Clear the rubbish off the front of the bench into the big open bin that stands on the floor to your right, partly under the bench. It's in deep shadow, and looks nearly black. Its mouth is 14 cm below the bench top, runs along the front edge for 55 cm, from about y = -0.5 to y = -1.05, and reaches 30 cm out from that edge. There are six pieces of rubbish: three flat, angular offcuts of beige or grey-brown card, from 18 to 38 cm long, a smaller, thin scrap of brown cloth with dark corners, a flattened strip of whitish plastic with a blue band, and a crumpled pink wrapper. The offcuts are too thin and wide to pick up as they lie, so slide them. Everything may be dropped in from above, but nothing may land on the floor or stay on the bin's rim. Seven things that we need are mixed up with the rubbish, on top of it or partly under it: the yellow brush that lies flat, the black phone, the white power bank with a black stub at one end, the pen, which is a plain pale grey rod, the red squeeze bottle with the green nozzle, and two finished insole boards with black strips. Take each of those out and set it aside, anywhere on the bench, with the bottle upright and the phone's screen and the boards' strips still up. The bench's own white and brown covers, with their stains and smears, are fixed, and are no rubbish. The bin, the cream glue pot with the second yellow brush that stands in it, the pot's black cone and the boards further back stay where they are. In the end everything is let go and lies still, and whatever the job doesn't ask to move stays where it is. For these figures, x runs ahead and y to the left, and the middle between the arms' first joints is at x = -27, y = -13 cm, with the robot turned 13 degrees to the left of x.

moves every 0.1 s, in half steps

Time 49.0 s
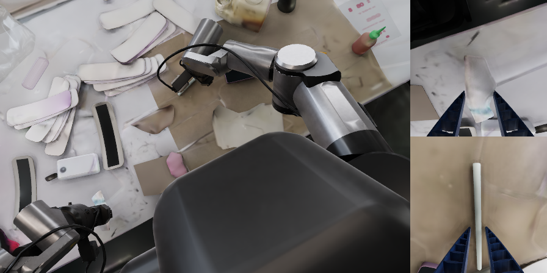C580 R490723345493599512429487569024e542625301 L413712228500600499402500479043e392593190

R498460499 L545500531500496500490
R490450487498490499500 L584500557501494498490
R480450471499480497500 L603500568501490498490
R467458450497470497519 L622498580503492499490
R460464436496462494519 L620498580503492499490e534588592
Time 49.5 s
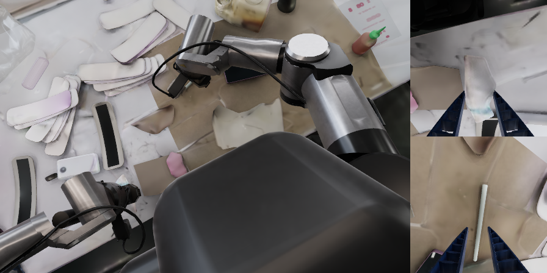C580 R485713337494599508418490557036e545621304 L436712243499600500404499470043e395607206

R454480422494458493510 L621502582501492498490e549588592
R448494415494454493500 L617510576501490498490
R451506414494456493500 L577536548
R451510419494460493500 L538558523501498498490
R457514428496468494500 L507560499
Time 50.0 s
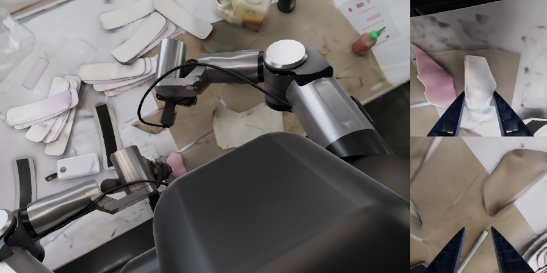C580 R473714316498600501403498522042e535621301 L455720257500600501406500465043e405623222

R462516437498476495500 L505544494
R475518454497486497500 L499524493497500501514e505502509
R479520464498492499500e469496486 L501510492498502499510e502494510
R491512485e483492495 L501502498500502500508
L500502496
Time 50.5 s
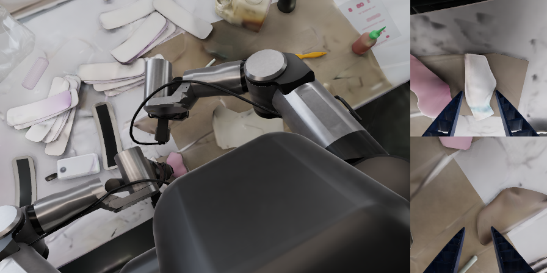C580 R468718306499600499401500512042e528622297 L455724256500600501406500465051e407624223

R500498504 L500502496
R500498504 L502502496
R500498504
hold
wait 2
R499514506 L498480499
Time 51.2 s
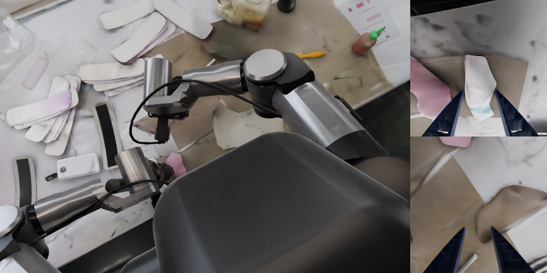C580 R468718307500600500401500512042e528622297 L455723255500600500406500465051e406624223

R500528511 L498460499
R502536505 L492452499498516499500
R501534498 L488456492496532500500
R502524496 L479466484495548502512
R501514498 L476476476492558503512
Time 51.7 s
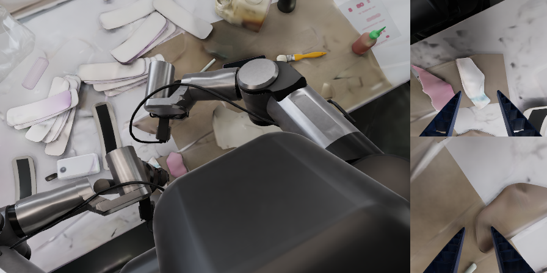C580 R467724308500600500401500513042e526625294 L453714253499600497401499487056e403616224

R501506498500500500460 L470492474492562503508
R501504498500500500460 L470506474492564503500
R501502498500500500473 L469512471490562502500
R501502498500500500493 L473512473490560502500
R501502498500500500493 L473512477492552503500
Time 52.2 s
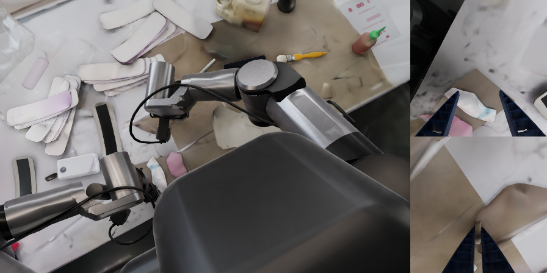C580 R467725308500600500401500513008e526625294 L445716245493599490413499549063e401611224

R501502498500500500493 L476510480493546501500
R507488499 L478508486495538502500
R514474498 L483506488497530503500e495506487
R519468502 L492504494500514500500e497512483
R514466502
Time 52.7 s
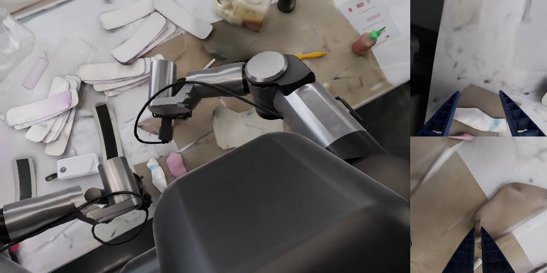C580 R470721307500600500401500513008e529624297 L441717242489599489429500570063e400610223

R508480501e510480517
R501492503e499486508 L504498502
R500496504
R498498504
hold
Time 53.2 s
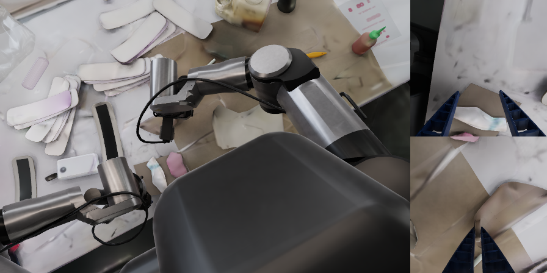C580 R471718308500600500401500513008e531621299 L442717242489599489428500570063e400610223

hold
hold
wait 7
R524500495500502500493
R550500492500506500493
R582502488499510497493
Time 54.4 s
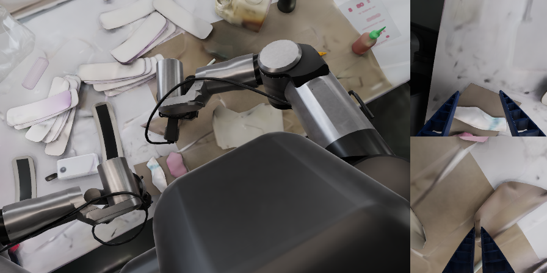C580 R477718307499600500401499516008e538620302 L442717242489599489428500570063e400610223

R599502485499512497493
R606502484500512500493
R606504484500512500493
R607504482498514499493
R607502482498514499493
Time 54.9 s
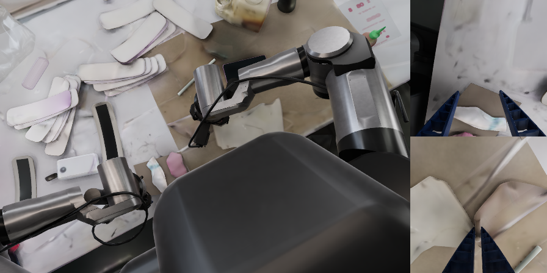C580 R502718303499600501404499528008e561618307 L442717242489599489428500570063e400610223

R607502482498514499493
R605502481498514499493
R605502481499514497493
R607502480499514497493
R605502481498512499493
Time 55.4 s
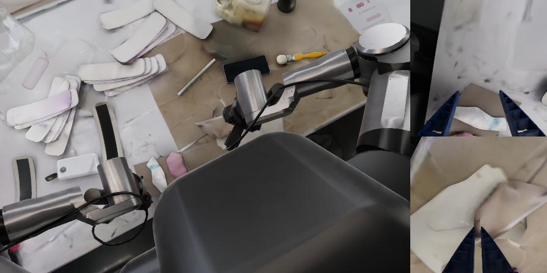C580 R528718299499600500408499539008e583613304 L442717242489599489428500570063e400610223

R607504482498512499493
R592506484501510498493
R581510486501508498493
R571514488
R573516489
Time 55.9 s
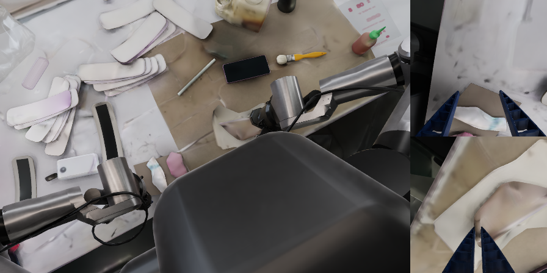C580 R548720297499600501410499545008e597606298 L442717242489599489428500570063e400610223

R564516489
R556514492
R535508496499502497527
R516504498499502497527
R503500499500500500519e508506492
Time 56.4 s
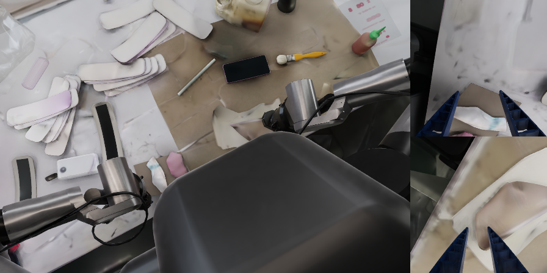C580 R557722295500600500411500545032e602604295 L442717242489599489428500570063e400610223

Re508504492
hold
hold
hold
hold
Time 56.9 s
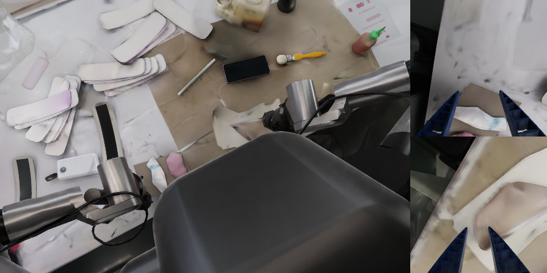C580 R557722295500600500411500545033e603604295 L442717242489599489428500570063e400610223

hold
hold
R498476499
R496450500500502500500
R452442505498526504540
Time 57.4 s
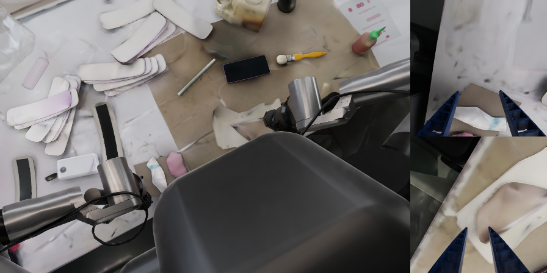C580 R557718294500600500411500546033e604602294 L442717242489599489428500570063e400610223

R411448504497548507540
R371472504494560513532
R361492502494568513513
R357502502494568513500
R356504499492568512500
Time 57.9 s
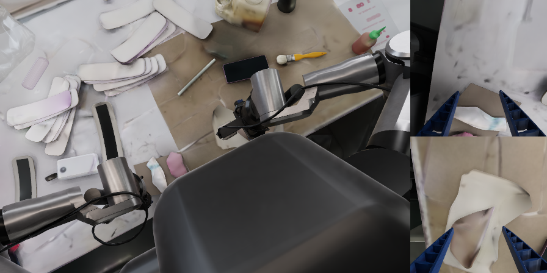C580 R525712295491600497457499590079e590613300 L442717242489599489428500570063e400610223

R367512500493560510500e420582504
R374520498496550509500e417578494
R410528495496530505500
R438528497498510504500
R471516500
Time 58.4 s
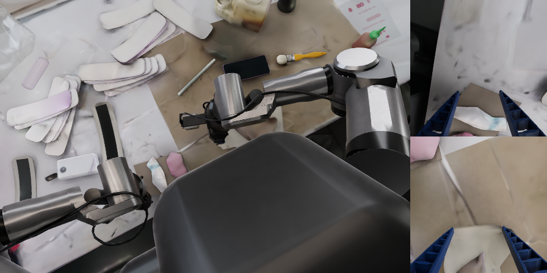C580 R502717295484599498486500599079e574627300 L442717242489599489428500570063e400610223

R490506498
hold
hold
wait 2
R498514499498502499500 L502516501499496502500
R499530502 L504530500499492502500
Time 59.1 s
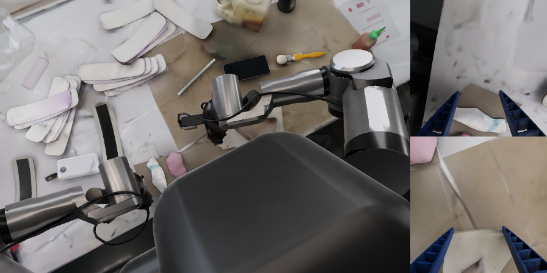C580 R501719295484599498487500599079e573628299 L442719242489599489427499568063e401612223

R503534499 L503534497
R505532498500502500500 L502532496
R503520497 L500520496e503522488
R503510497 L500510496e499516487
R501506498 L500506500
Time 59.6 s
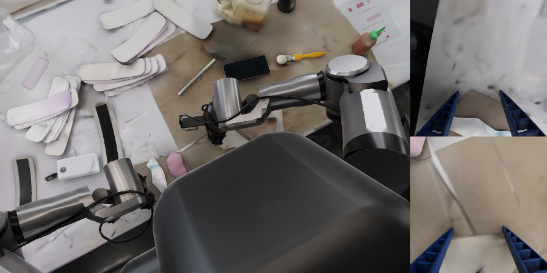C580 R501725295484599498488500599079e572631298 L442724241489599488426500567063e402617222

R501506498 L499504502
R501506498 L501504503
R501506498 L502506501
R501504498
R503504499
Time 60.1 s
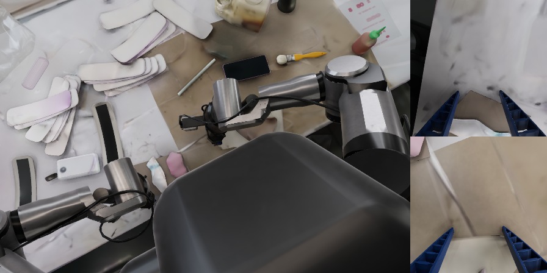C580 R501725296484599498487500599079e572631298 L442725242489599489426499567063e403617222

R503504499
R503504497
R503504497
R503504497
R503504497
R503504497
R503504497
R503504497
R503504497
R503504497
R503504497
R503502497
R503500499
R513500499
R524500500
R530502502
R528502501
R541502501501498498500
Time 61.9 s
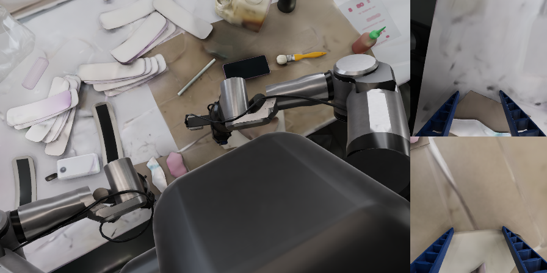C580 R505725296484599498487500599079e576630298 L442725242489599489426499567063e403617222

R555502500501496498500
R567504501499496497500
R574504502499496497500
R576502506499496497500
R576502506
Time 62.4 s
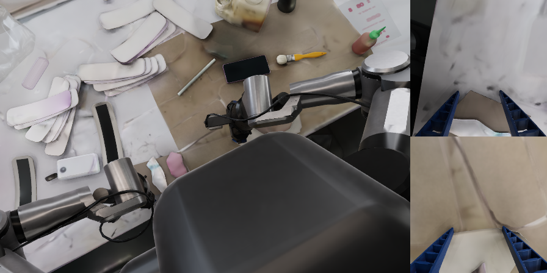C580 R520725297484599497483500599079e587624297 L442725242489599489426499567063e403617222

R579502509
R577502508
R578502511
R576502512
R576502512500504500500e543470477
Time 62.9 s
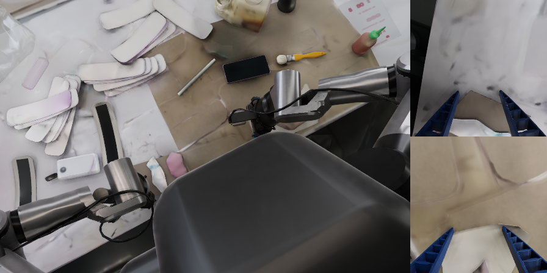C580 R539725300484599497483500598079e600614293 L442725242489599489426499567063e403617222

R578502513e541470477
R578502513499506497500
R576502516499508497500
R574502515501506498500
R579502513502506496500
